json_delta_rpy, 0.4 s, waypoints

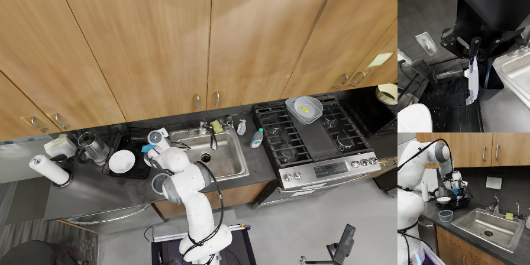R 723 243 303, 50 16 -85, -25 -92 -32, 10. Camera -89 51 1576, 54 -9 -84, -17 -99 0

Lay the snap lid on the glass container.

{"arm": {"position": {"x": -78.8, "y": -28.1, "z": 136.0}, "rotation": {"roll": -3.4, "pitch": -0.9, "yaw": 1.2}, "grip": 0.00}}
